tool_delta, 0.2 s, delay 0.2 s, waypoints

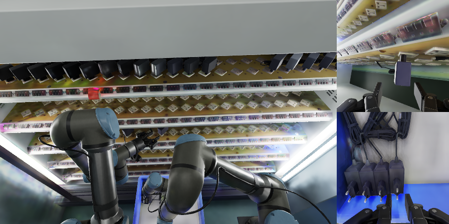R -173 1181 334, -26 97 1, -3 0 -100, 24. L -102 871 592, 64 34 68, -75 9 66, 54. Camera 948, -2 74 67, 100 2 0

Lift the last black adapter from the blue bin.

R501500520499500500500 L500499499501500471501
